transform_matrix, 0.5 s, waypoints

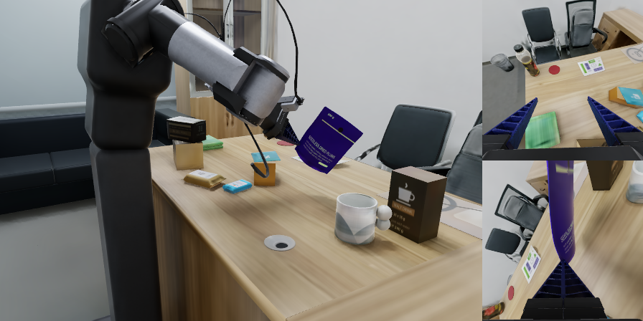R 414 -207 162, 72 -25 -65, -67 -50 -54, 2. L 438 325 305, 77 -20 -61, -25 -97 0, 103. Camera -227 -1045 427, 45 84 -29, 88 -48 0
right matrix: 0.191 -0.672 0.716 0.414 -0.828 -0.502 -0.251 -0.207 0.528 -0.544 -0.652 0.162; gripper: 0.002
left matrix: 0.588 -0.249 0.770 0.438 -0.151 -0.969 -0.198 0.325 0.795 0.000 -0.607 0.305; gripper: 0.103

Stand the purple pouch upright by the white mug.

right matrix: 0.283 -0.579 0.765 0.452 -0.373 -0.801 -0.468 -0.276 0.884 -0.153 -0.442 0.118; gripper: 0.000
